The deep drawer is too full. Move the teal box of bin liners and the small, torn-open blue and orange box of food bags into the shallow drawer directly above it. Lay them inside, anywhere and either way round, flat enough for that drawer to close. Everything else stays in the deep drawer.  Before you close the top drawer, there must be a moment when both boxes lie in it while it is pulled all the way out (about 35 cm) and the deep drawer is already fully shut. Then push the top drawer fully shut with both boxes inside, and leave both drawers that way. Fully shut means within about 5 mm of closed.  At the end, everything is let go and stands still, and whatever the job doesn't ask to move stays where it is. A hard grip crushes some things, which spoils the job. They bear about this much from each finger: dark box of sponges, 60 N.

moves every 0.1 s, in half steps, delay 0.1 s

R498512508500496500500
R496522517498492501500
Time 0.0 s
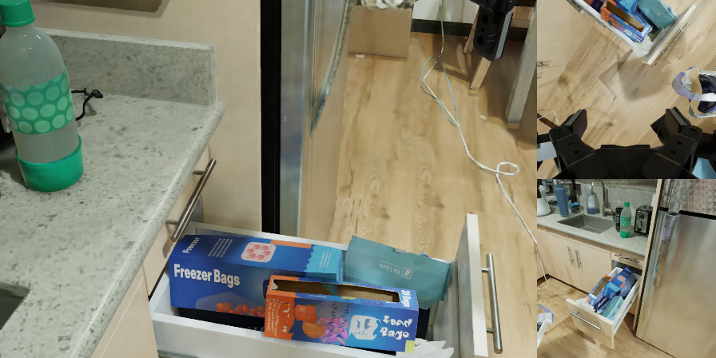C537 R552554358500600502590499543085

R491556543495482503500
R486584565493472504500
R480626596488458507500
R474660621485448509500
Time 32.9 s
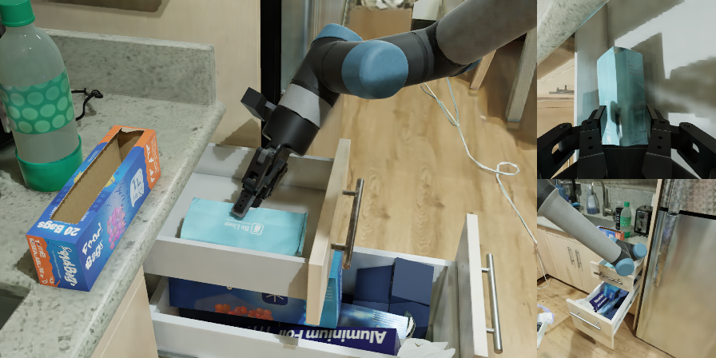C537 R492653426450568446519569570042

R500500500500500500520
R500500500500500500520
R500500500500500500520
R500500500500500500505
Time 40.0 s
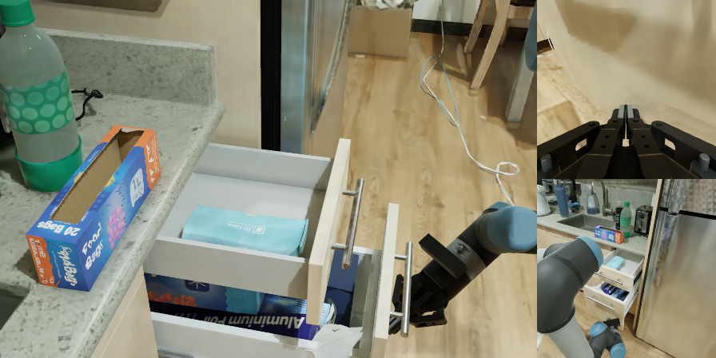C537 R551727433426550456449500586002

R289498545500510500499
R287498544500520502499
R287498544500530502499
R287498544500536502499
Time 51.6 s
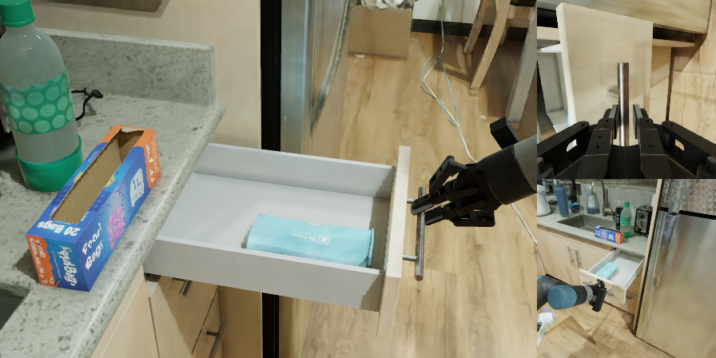C537 R560655428425564517562577486017

R546454491500500498513
R545434484499500496540
R538420479498500491540
R497398472496500483540
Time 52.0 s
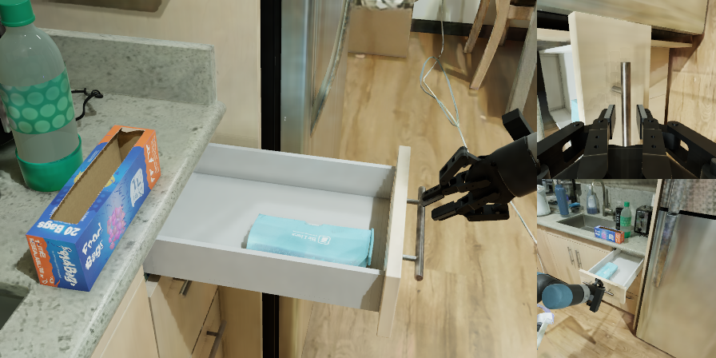C537 R565649427426565517563576486030

R457380467494500474540
R410358457493500463540
R372338450491500454530
R339332444490500450524
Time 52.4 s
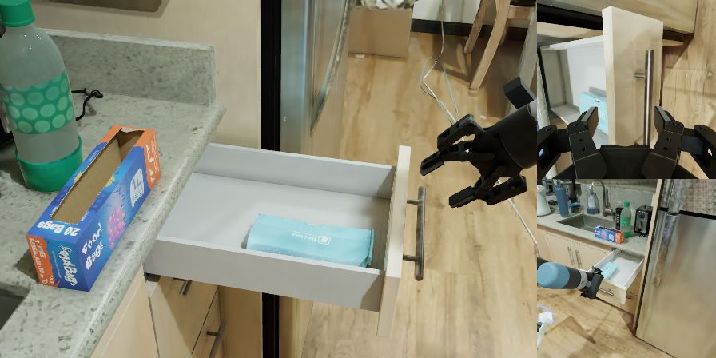C537 R559635423434574514572567483068

R316330438490500448517
R297342431490500448509
R281356427492500451500
R268376422492500451500
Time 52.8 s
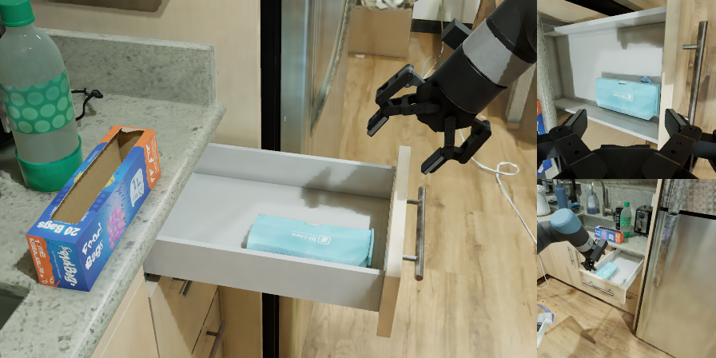C537 R537616416452587510585549481085

R260392420493500453500
R253408416493500455500
R249418415493500455500
R247424415492500457500
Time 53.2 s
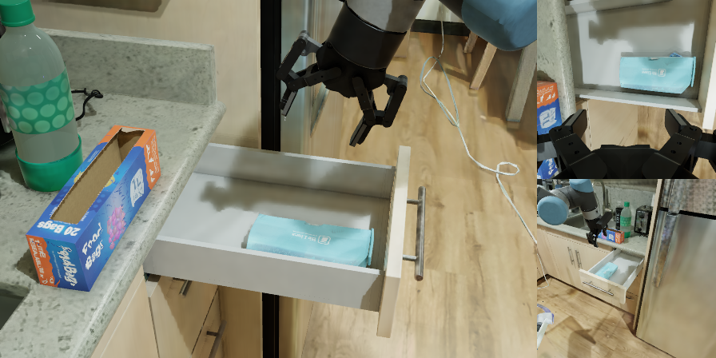C537 R509603408470595506593530479085

R245428414490500456500
R247432415490500456500
R249436415490500456500
R269456424494500466500
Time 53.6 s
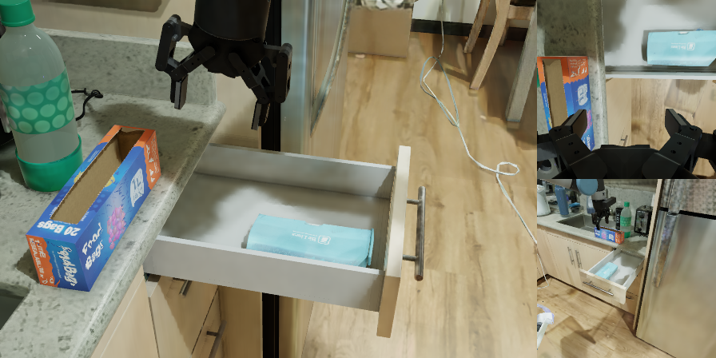C537 R479594399488599502597512478085

R290476434496500474500
R335494451498500483500
R373506464498500491500
R417510475
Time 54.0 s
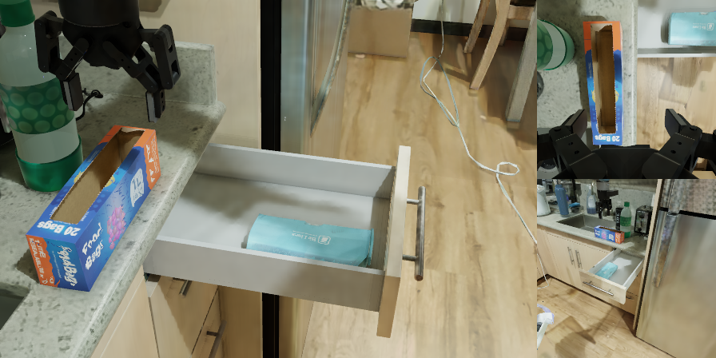C537 R456591392499600500597501478085

R449510483
R472508489
R483506492
R489504493
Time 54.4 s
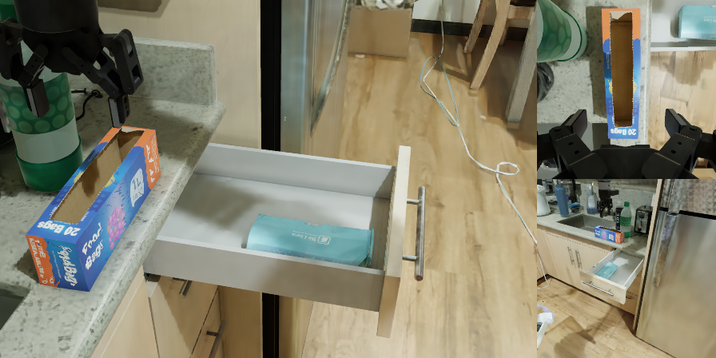C537 R450592391500600500597500478085

R491504494
R493504494
R497504495
R499502498
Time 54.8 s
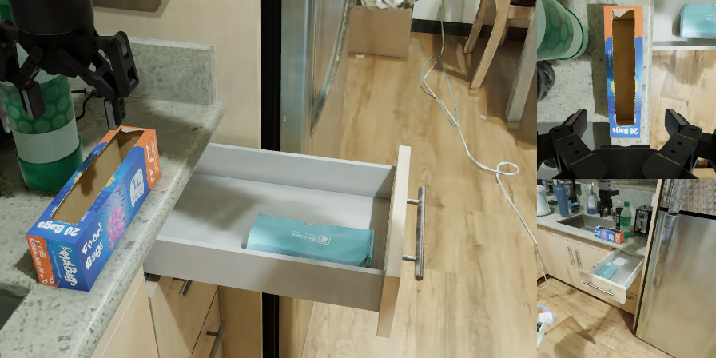C537 R449592390500600500597500478085

hold
hold
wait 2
R500510502500500498493
R500522502500500498493
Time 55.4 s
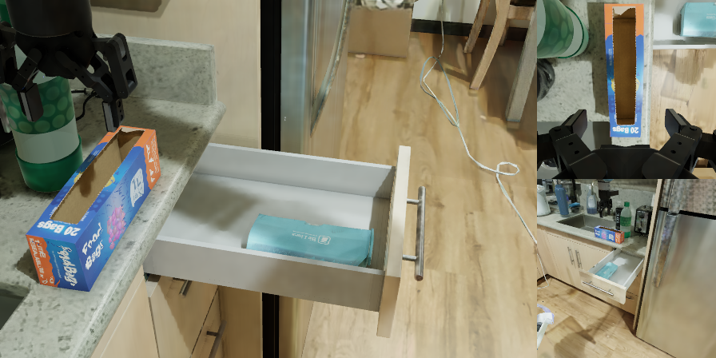C537 R449592390500600500597500478085

R499554504500500498493
R497584503
R497612503
R497632503501500496500
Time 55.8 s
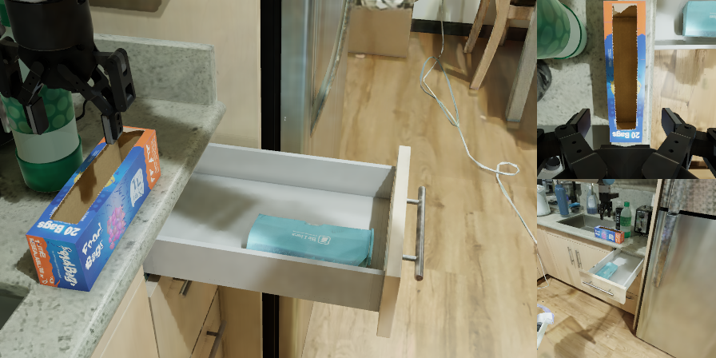C537 R449599390500600500597500478078

R500628502
R502618500
R502594500
R502576499
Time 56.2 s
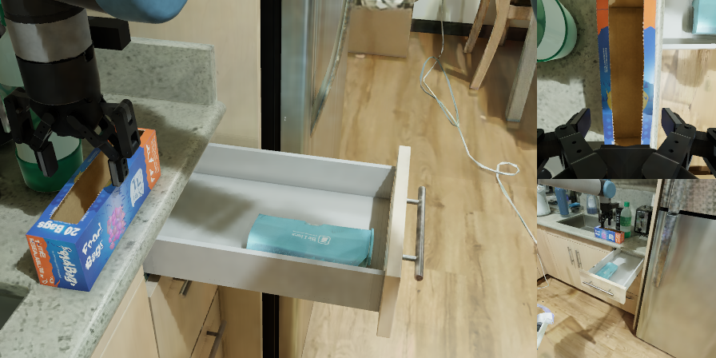C537 R449614391501600500597499478078

R502552499
R502532499
R502518500500500500460
R502510500500500500460
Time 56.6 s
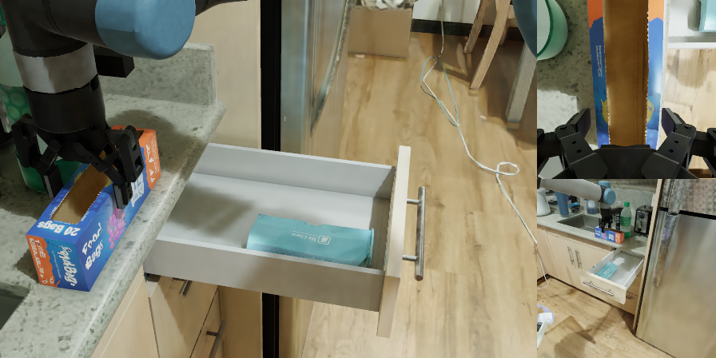C537 R449619391501600500597499478078

R502506500500500500460
R502504500
R502504500500500500460
R502502500500500500460
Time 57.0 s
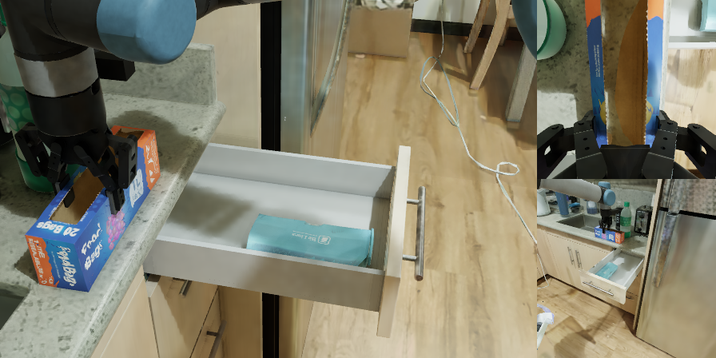C537 R449620391501600500597499478048

R502502500500500500460
R502502500500500500460
R502502500500500498460
hold
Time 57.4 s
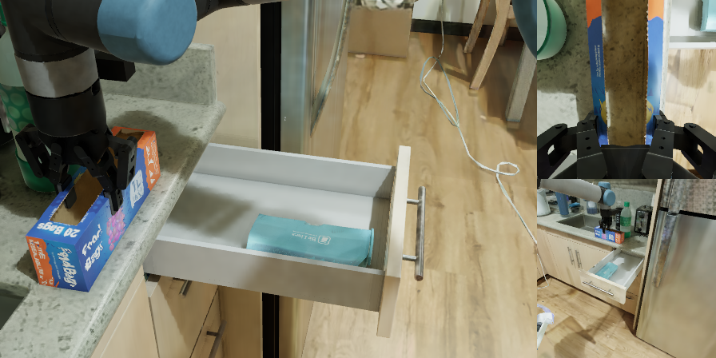C537 R449620391501600501598499478048

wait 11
R502490500
R502476500
R514456503498498500490
R523438506498494500490
R557434518500484502490
R590438528500472502490
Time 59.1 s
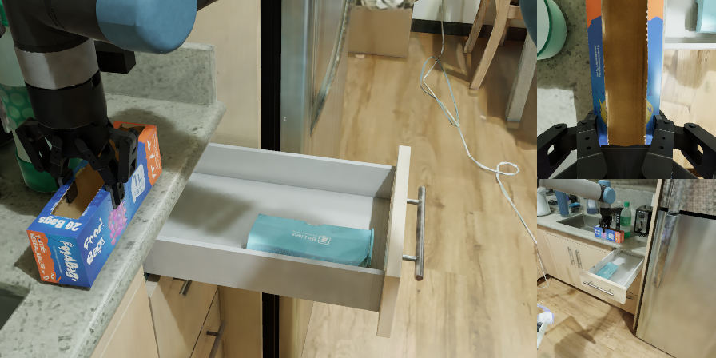C537 R451616391502600500598498479048

R636444550500452502490
R672452569499436504490
R692462597499414504490
R702472618499398504490
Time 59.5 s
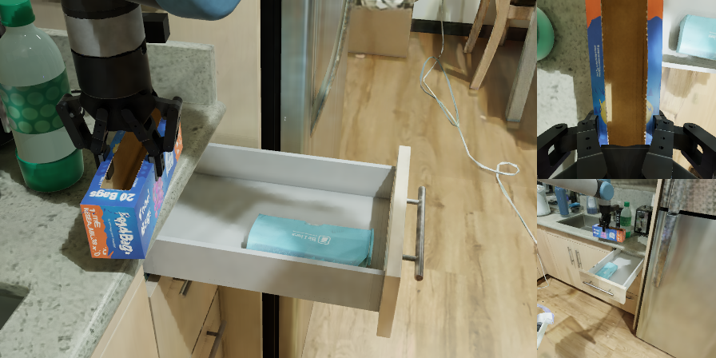C537 R467610397501600499600499500048

R699482636501382502490
R692490647501372502490
R689494654501366502490
R685498659501364502490
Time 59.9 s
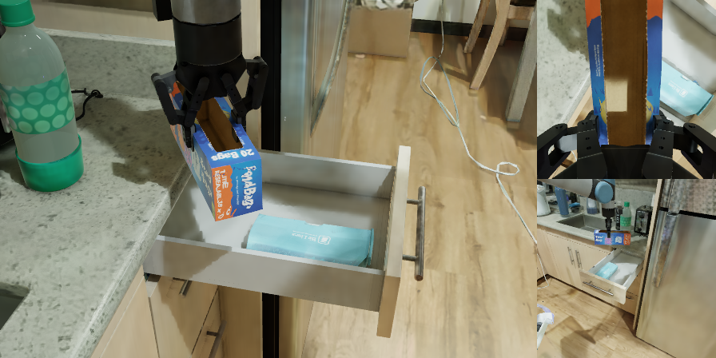C537 R490609413501600499588500547048

R675514657501368502490
R668530653500372500490
R640568634500390500490
R612600612502406500490
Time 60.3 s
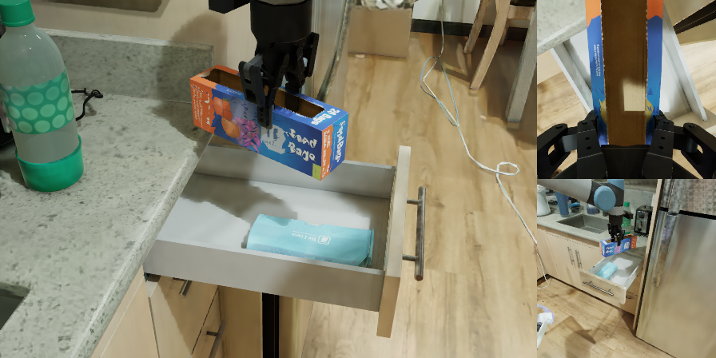C537 R510612431500600499552500586048

R574628582502432500490
R545644559502452500490
R526656537500470500490
R513662524500482500490
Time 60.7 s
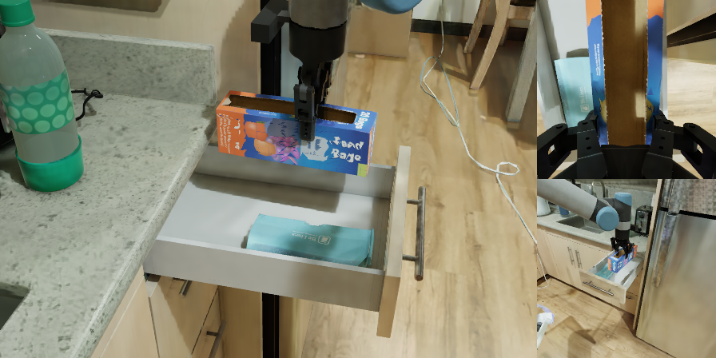C537 R518628441500600500526500596048

R507648512500490500490
R504632507
R503604505
R503580503
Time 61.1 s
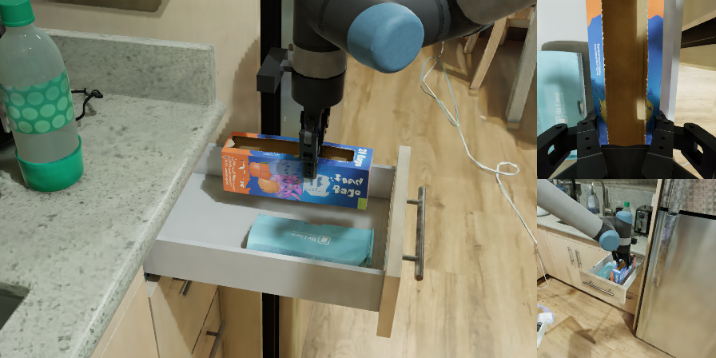C537 R519645442500600500522500598048

R503552503
R503530503
R501516502
R501506502
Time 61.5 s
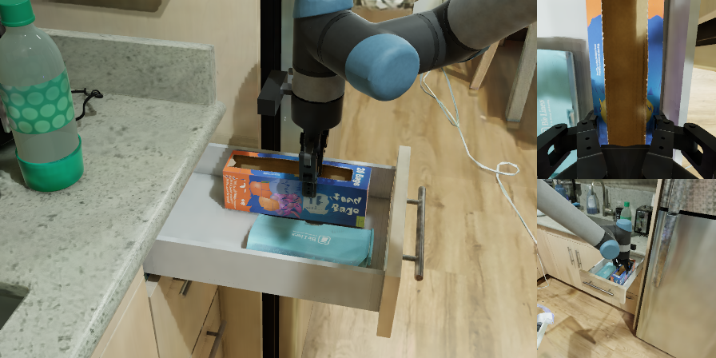C537 R519651442500600500522500598048

hold
hold
hold
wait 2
R500498500500500500522
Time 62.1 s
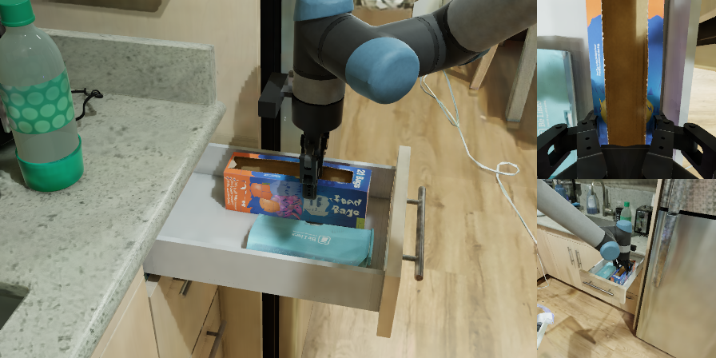C537 R519652442500600500522500598048

R500498500500500500522
R500498500500500500522
R500498500500500500522
R500498502500500500522
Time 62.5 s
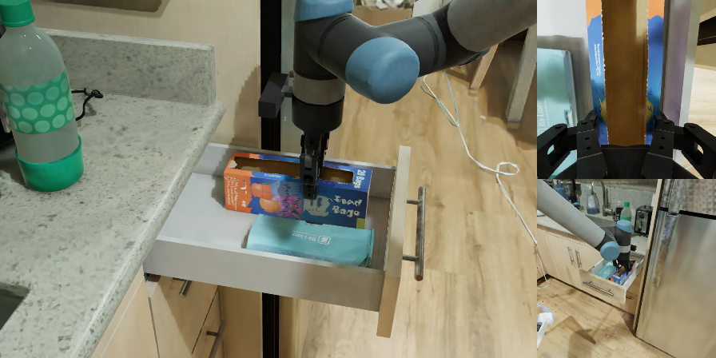C537 R519652442500600500522500598063

R500498502500500500507
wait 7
R500486500
R500472500
R500434500
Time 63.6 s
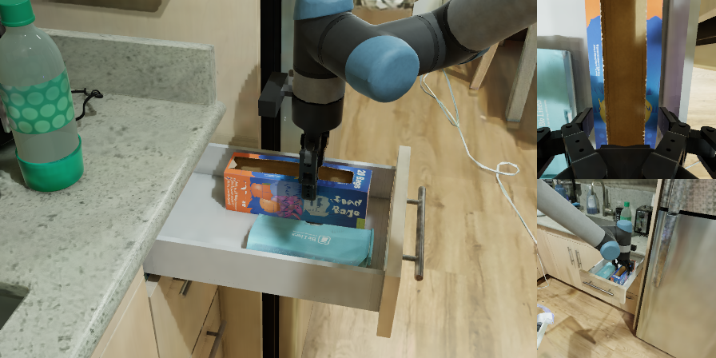C537 R519651442500600500522500598070

R500400500
R518388494502498509460
R534386488502496517460
R576408476506492534460
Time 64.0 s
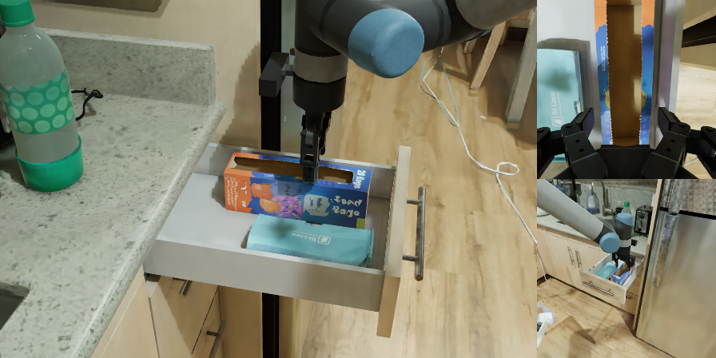C537 R520640442498600500522500598070

R612432462508488551490
R657452448509482572460
R689464438513478588469
R707486430513476596483
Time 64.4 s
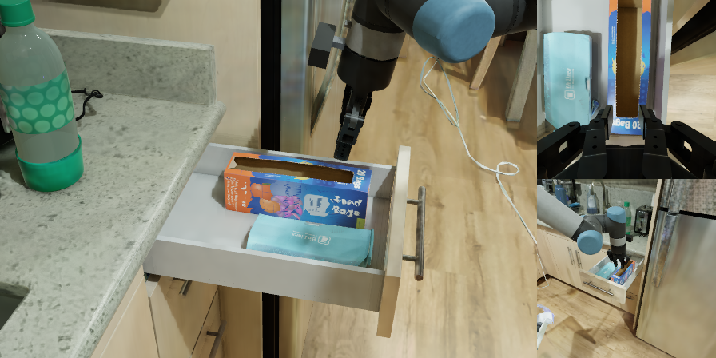C537 R535632438475597501516503599030

R712502427516476601484
R692540430513478596490
R670570437513482590500
R632590450510486575500
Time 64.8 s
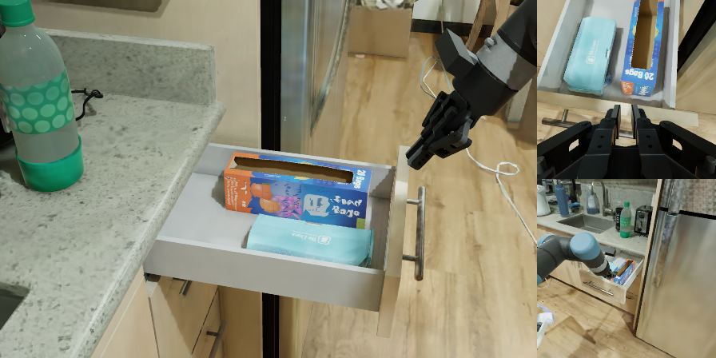C537 R561634430439579500504503600014

R603600460507490562500
R552594474505492545500
R512584486502494532500
R481566495501496519500
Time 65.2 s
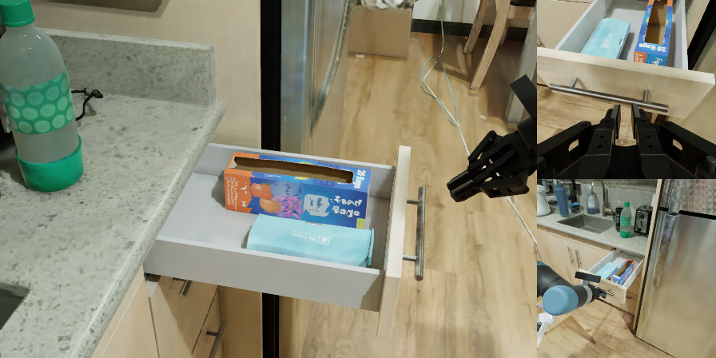C537 R572645426422562499499500600014

R463550501500498510500
R467534502
R473522500
R482512500
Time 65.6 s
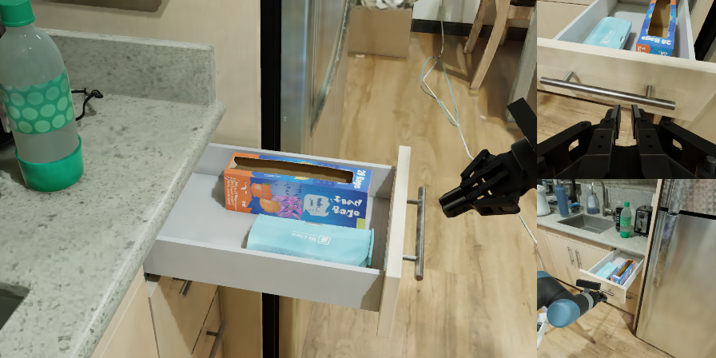C537 R568651426419559499498499600014

R488508497
R492504498
R494502499
R497502497
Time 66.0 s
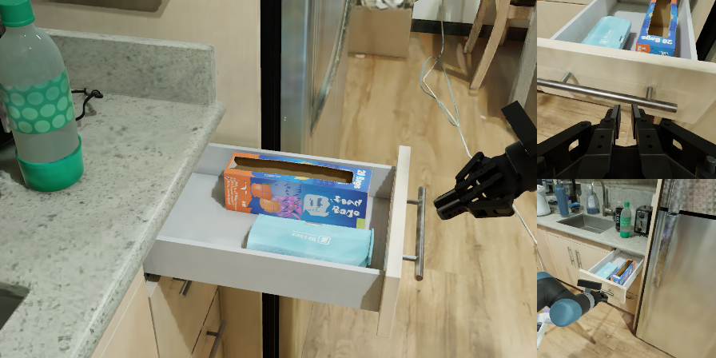C537 R567651426419559499498500600014

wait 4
R494500500
R487500503
R478500505
R471500507
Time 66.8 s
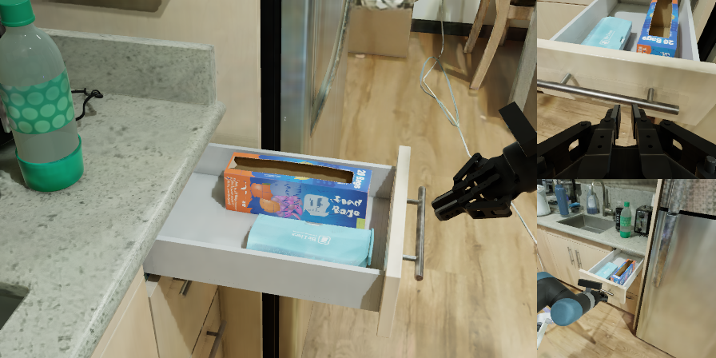C537 R566652426419559498498500600014

R460500511
R452500513
R430500518
R410500521500500502500
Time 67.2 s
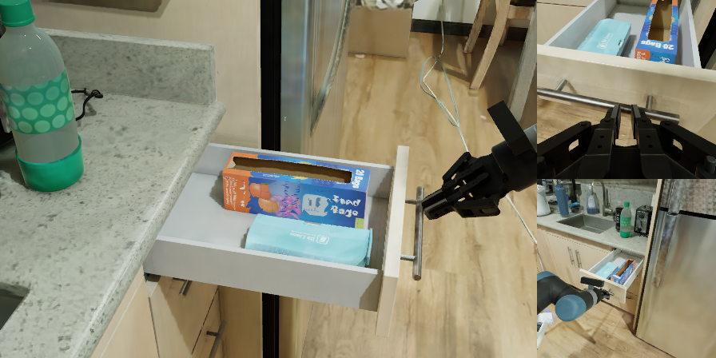C537 R561652427419559498498500600014

R377500529499502504500
R351500535
R325500539500512506500
R308502543500518506500
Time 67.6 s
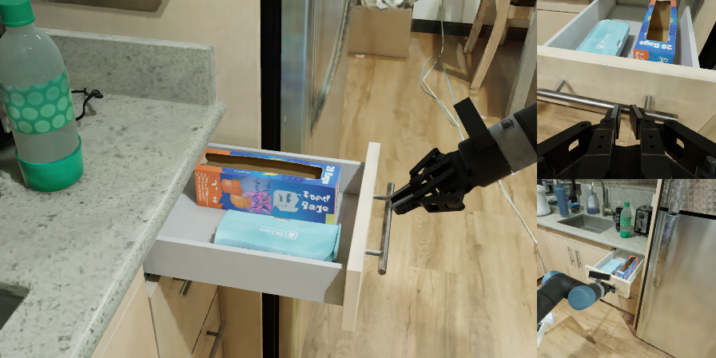C537 R546652431419558499499500600014

R295502544502526509500
R289502547501532511500
R287502546501534511500
R287502546501534511500
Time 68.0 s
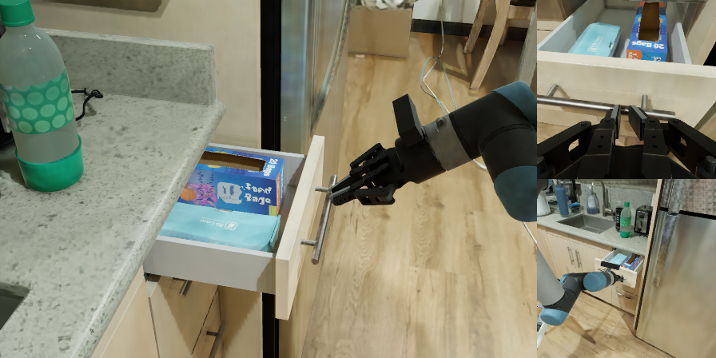C537 R522652437417556508510500600014

R292498548500528508500
R298496549500520506500
R320494546501514504500
R339492544500508502500
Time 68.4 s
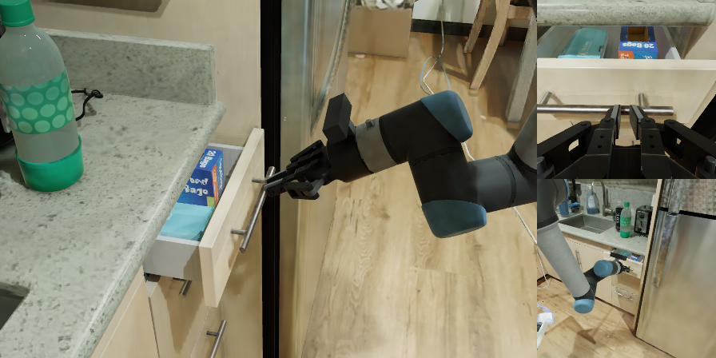C537 R497652443417553517520500598014

R372492536
R400492529
R434498519
R457502508
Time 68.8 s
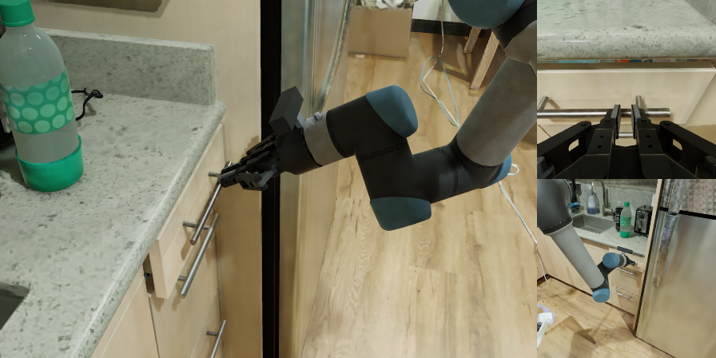C537 R482651447417553518522500598014

R475508500
R484510496
R489512493
R492514492
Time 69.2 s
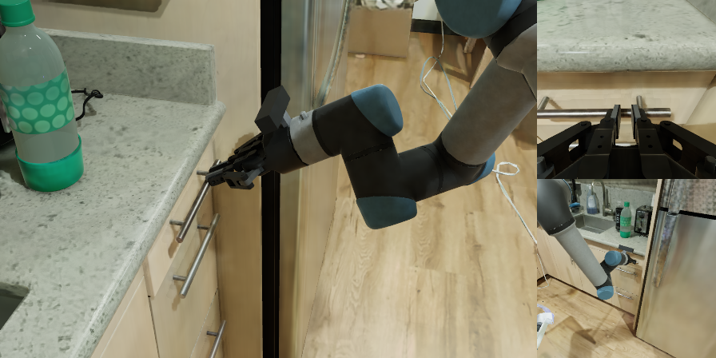C537 R479652447417553519522500598014

R496512493
R497510495
R499506496
R499506498
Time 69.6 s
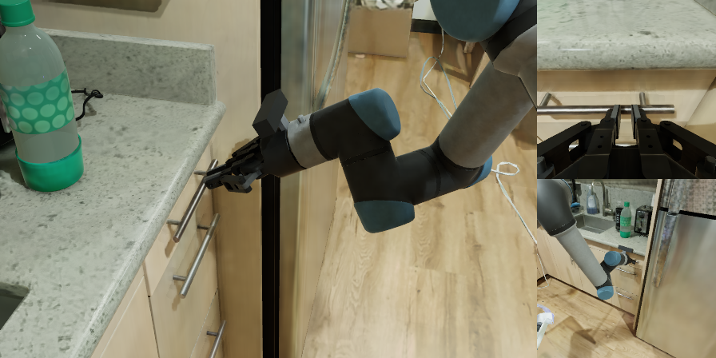C537 R479653447417553519522500598014

R500504498
R500504498
R500504498
R500504498
R500506498
R499506498
R499506496
R499506496
R499506496
R499508496
R499508496
R499508496
R499508496
R499508496
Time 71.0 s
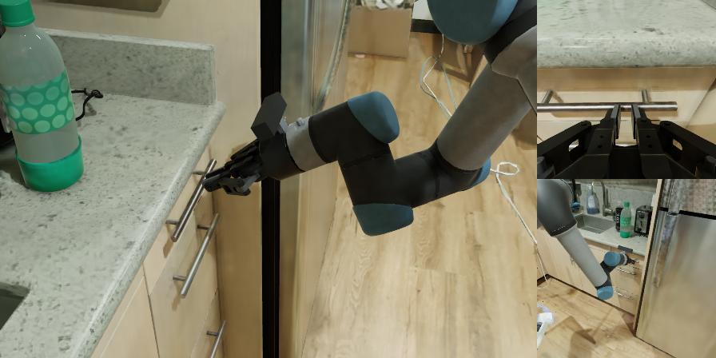C537 R478653446417553519522500598014

R499508496
R499508496
R500500500
hold
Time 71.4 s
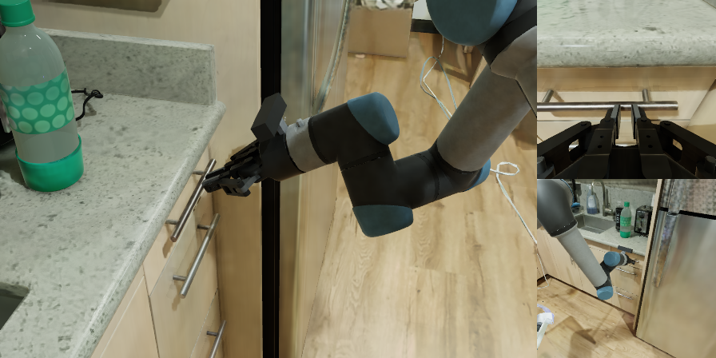C537 R478653446417553519522500597014

R502500500
R502498499
R504496499
R504496499
R502494500
R502494500
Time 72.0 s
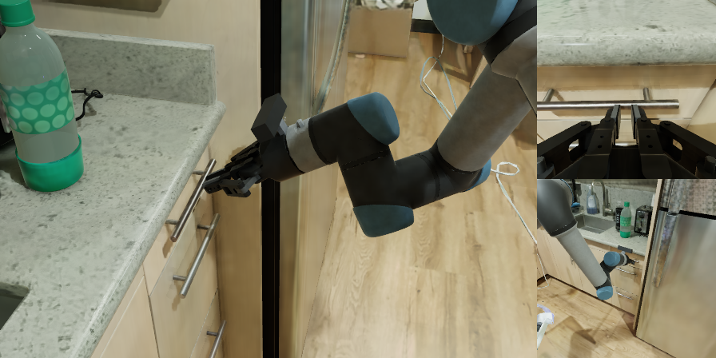C537 R478654445417553518522501597014

R501494502
R501494502
R512490501
R523488498
R556476491502500500540
R584466484502500500540
R619444476502500500540
